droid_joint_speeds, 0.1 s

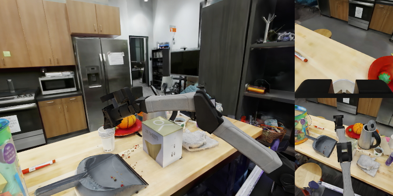R joints 25 147 138 -15 0 0, 632 295 123, 83 39 -41, 42 -91 0, 6. Camera 5 548 449, 74 -62 -27, -65 -76 -4

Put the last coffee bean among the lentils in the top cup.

[0.00, 0.01, -0.02, 0.02, 0.00, 0.00, 1.00]
